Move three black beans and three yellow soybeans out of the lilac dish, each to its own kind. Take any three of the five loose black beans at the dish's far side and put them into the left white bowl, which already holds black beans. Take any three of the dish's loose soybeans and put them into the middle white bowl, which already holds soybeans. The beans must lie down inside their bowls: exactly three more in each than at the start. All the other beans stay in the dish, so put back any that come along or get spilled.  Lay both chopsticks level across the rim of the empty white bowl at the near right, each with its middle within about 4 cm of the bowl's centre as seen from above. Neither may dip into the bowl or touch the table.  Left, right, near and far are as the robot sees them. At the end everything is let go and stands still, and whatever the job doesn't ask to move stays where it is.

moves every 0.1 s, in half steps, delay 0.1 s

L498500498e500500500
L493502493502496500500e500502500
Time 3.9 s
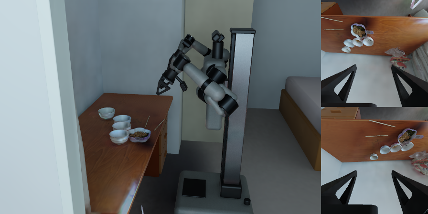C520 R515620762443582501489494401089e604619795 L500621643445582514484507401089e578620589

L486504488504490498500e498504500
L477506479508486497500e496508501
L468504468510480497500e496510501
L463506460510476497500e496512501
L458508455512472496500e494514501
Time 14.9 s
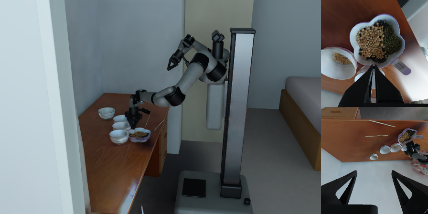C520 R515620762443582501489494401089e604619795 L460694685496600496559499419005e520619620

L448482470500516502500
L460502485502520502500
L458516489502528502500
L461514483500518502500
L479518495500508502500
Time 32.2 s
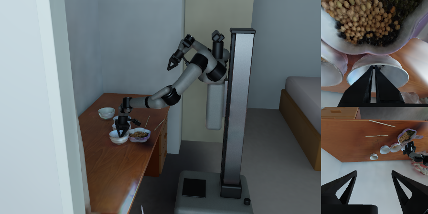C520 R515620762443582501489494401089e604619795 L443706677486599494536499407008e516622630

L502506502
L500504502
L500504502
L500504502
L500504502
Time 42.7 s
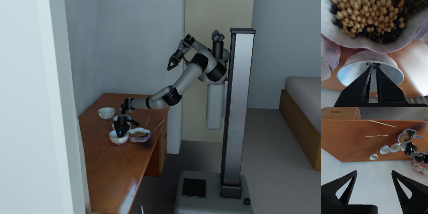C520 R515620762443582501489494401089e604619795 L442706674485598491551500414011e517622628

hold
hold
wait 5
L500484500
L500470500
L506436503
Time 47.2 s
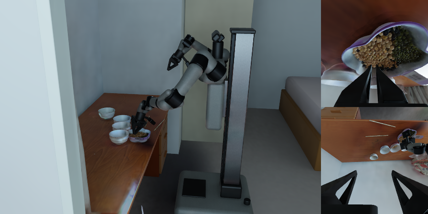C520 R515620762443582501489494401089e604619795 L462705691468593485544501410011e521624625

L500508500
L500508500
L502506500
L502504500
L502504500
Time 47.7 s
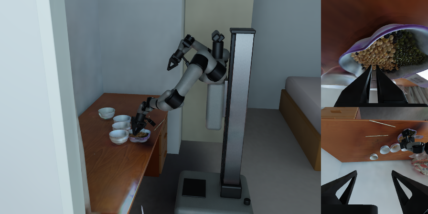C520 R515620762443582501489494401089e604619795 L462707692467593484543500410011e521625626

L502504498
L502502498500498498495
L502502498500498498495
L502502498500498498495
L500502498500498500495
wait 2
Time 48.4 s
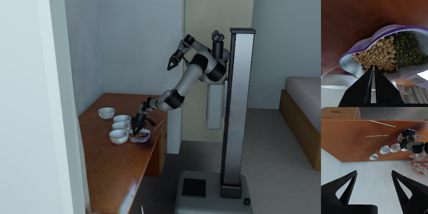C520 R515620762443582501489494401089e604619795 L462707692467593485543500410004e521625625

L498492498500500500507
L496482497
L498456498
L500436498
L492432501
L492442499
L494464497
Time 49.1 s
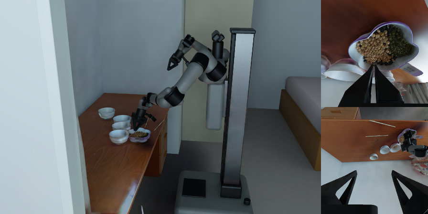C520 R515620762443582501489494401089e604619795 L463700692469594484543499410005e520621623

L494478501
L496488501
L496488501
L496490501
L498492500
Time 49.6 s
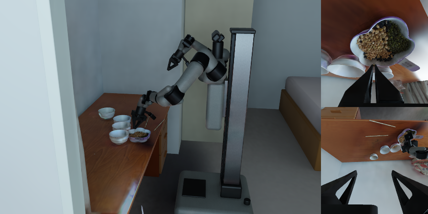C520 R515620762443582501489494401089e604619795 L463696691468593484543499410005e520619623

hold
hold
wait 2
L491494507
L482486514
L460482531500512500500
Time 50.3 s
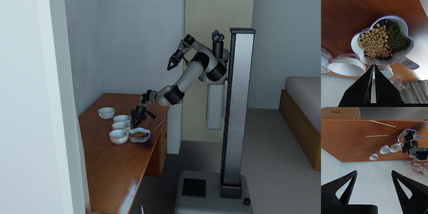C520 R515620762443582501489494401089e604619795 L462695692468593484543499410005e519619623

L449486541500524500500
L445492545502530502500
L450498549504532499500
L451512545502530500500
L455520538502528504500
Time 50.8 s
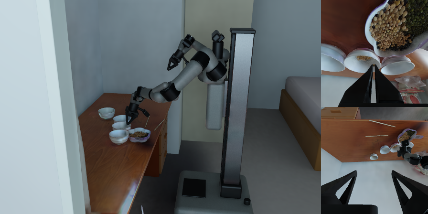C520 R515620762443582501489494401089e604619795 L450693700467594491522498402005e515618632

L475516527502518502500
L490522515500508500500
L492528513
L495532509502504502500
L501532508
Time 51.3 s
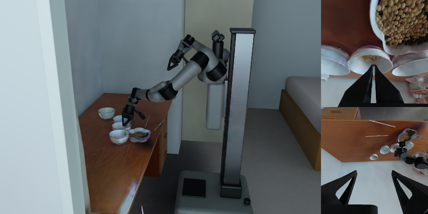C520 R515620762443582501489494401089e604619795 L445697704465593494512498401005e513619639

L499526504
L501522506
L501518506
L501518504
L500518502
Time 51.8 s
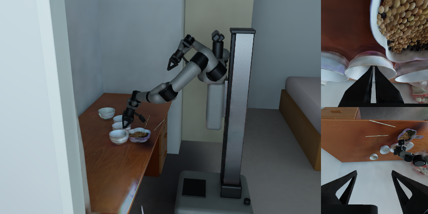C520 R515620762443582501489494401089e604619795 L445702704465594495510499401005e513621641

L501518504
L501514506
L501510506500502500514
L499508504500502500506
L499506504
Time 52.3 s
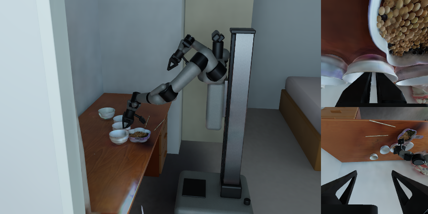C520 R515620762443582501489494401089e604619795 L445704704465594495510499401009e513622642

L499504504
L499504504
L500504502
hold
hold
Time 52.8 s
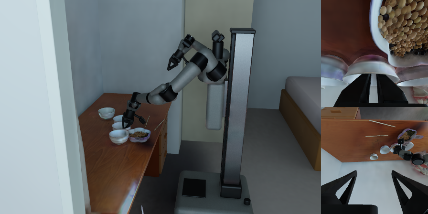C520 R515620762443582501489494401089e604619795 L445705705465594496510499400011e513622642

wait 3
L500484500
L500470500
L508442499500506500500
L511422494500514502500
L521440487498526502500
L530470480496532501500
L540496481498536498500
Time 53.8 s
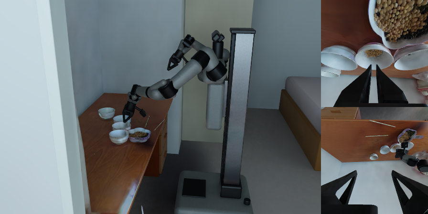C520 R515620762443582501489494401089e604619795 L446692706463593501499501400011e513616636

L538498483498536500500
L534494483498536502500
L535494487498536500500
L537498487498536500500
L536498485498536500500
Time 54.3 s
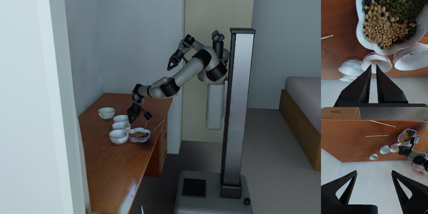C520 R515620762443582501489494401089e604619795 L456691703467594512467501405011e515611629

L536502485498536500500
L533506488500534500500
L527516490500526500500
L523526491498520500500
L516534496498512500500
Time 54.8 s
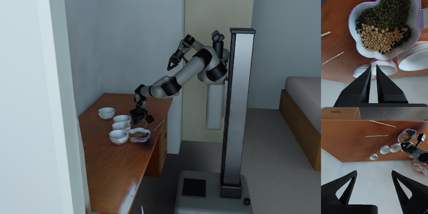C520 R515620762443582501489494401089e604619795 L463693701471593522440500420011e516609626

L514538498
L508534501
L504526503
L502514504
L502514502
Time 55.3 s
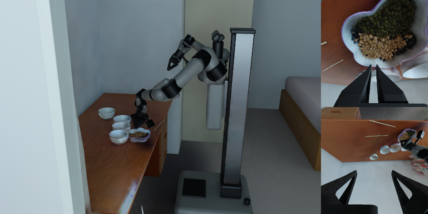C520 R515620762443582501489494401089e604619795 L464700700472594522437500422011e516612626

L502516504
L502518502
L504518503
L502516502
L504514501
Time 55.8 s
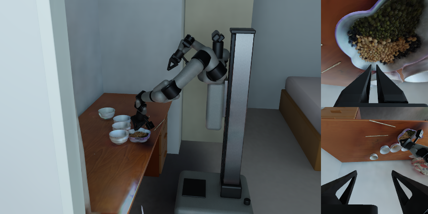C520 R515620762443582501489494401089e604619795 L464703700472594522437500422011e516614627

L504510501
L504506501
L504504503
L504502501
L504502501
L504504501
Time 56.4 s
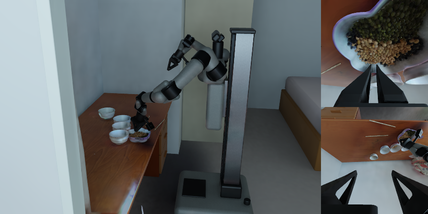C520 R515620762443582501489494401089e604619795 L464704700472594522437500422011e516615628

hold
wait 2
L500504500
L500510500
L500512502
L502514502
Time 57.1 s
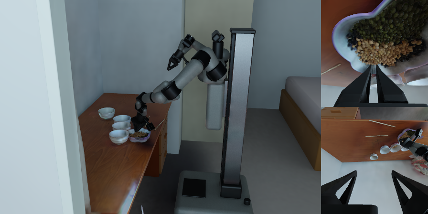C520 R515620762443582501489494401089e604619795 L465705700472593522437500422011e516615628

L500510500
L500508500
L500506500
L500506500
L500504500
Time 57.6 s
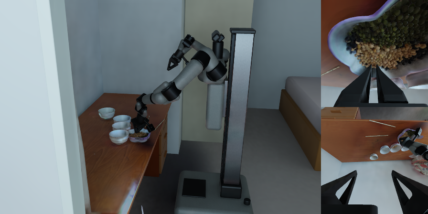C520 R515620762443582501489494401089e604619795 L465707701472593522437500422011e516616628

hold
L500504500500500500495
L500504500500500500495
L500502498500502500495
L500502498500500500495
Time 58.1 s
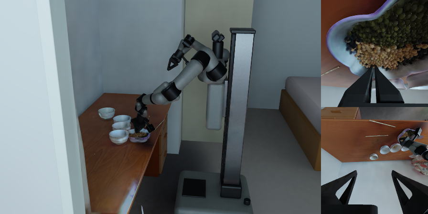C520 R515620762443582501489494401089e604619795 L465707701472593522437500422005e516616629

L502502498500500500495
L502502498500500500495
L500492500500500500507
L498482500
L498456502
L496434499
L492434499
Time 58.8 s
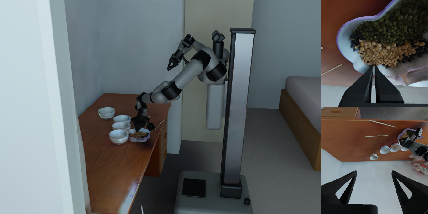C520 R515620762443582501489494401089e604619795 L466703701473594523437501422005e516615628

L494446497
L496468497
L496482499
L496490499
L496490499
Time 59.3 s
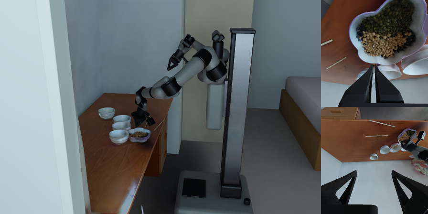C520 R515620762443582501489494401089e604619795 L465697701473594522437500423005e516610626

L496490501
L496490499
L496490501
L498494500
hold
hold
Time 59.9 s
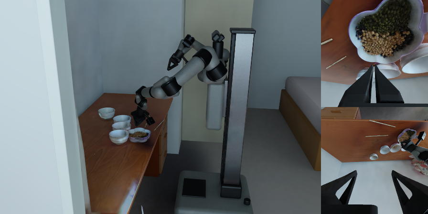C520 R515620762443582501489494401089e604619795 L465696701473594522436500423005e516609626

hold
L487492506
L473484510
L448482519502494500500
L437488526502490500500
L445494527502492500500
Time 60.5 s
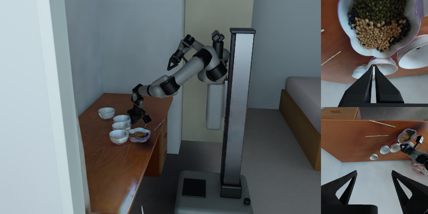C520 R515620762443582501489494401089e604619795 L457693702471594521439499420005e514609630

L450504531502494498500
L443514528500492500500
L447516527500490500500
L477532523
L494540517
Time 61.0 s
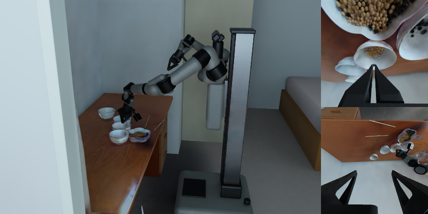C520 R515620762443582501489494401089e604619795 L442693706469593518447499415005e510611644

L499542508502500498500
L497534506
L495522509
L499520508
L499518508
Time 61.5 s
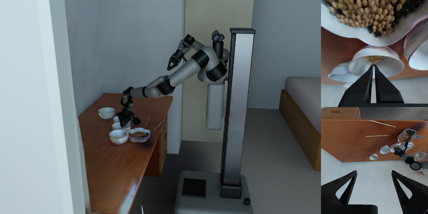C520 R515620762443582501489494401089e604619795 L442700707470594518447499415005e510615649

L501518506
L501518504
L501518504
L501518504
L501512506502498500514
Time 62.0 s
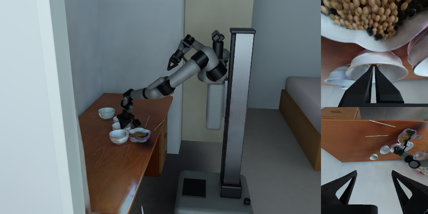C520 R515620762443582501489494401089e604619795 L441704707470594518447499415005e510616651

L501506506502498500506
L499504504
L499504504
L499504504
L501506504
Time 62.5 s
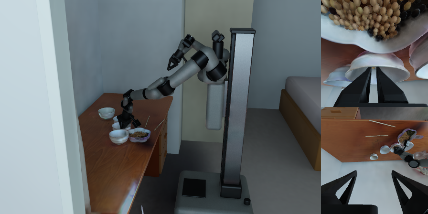C520 R515620762443582501489494401089e604619795 L441704708470594518447500415012e510617651

L500504502
hold
hold
hold
hold
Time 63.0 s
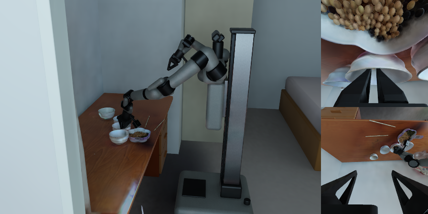C520 R515620762443582501489494401089e604619795 L441705708470594518448500415012e510617651

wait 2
L500486500
L500472500
L508444497
L513422488
L535442471496494502500
L555474457496490501500
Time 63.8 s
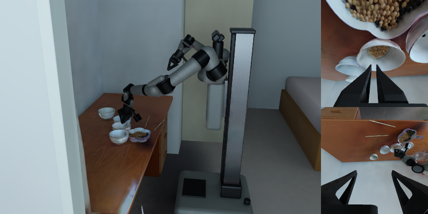C520 R515620762443582501489494401089e604619795 L443693709469593520449501414012e510613645

L563500454498490496500
L558504450496488499500
L563504458498490500500
L560506468500492498500
L541524471498492496500
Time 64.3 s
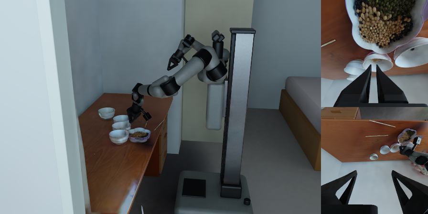C520 R515620762443582501489494401089e604619795 L457691701467593517456501410011e515609627

L529536478498494498500
L525530489
L517530492
L503526496
L504528499
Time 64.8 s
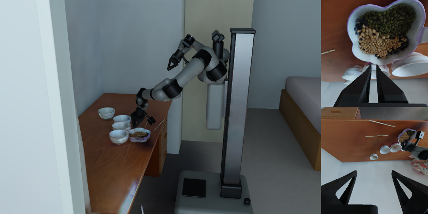C520 R515620762443582501489494401089e604619795 L462697698467593515459500409011e518611624

L506528501
L508518503
L506514501
L506514501
L506518501
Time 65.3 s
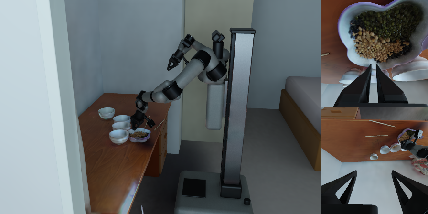C520 R515620762443582501489494401089e604619795 L461701697467593515460500409011e518614624

L506518503
L506518503
L506514503
L508510501
L508506499
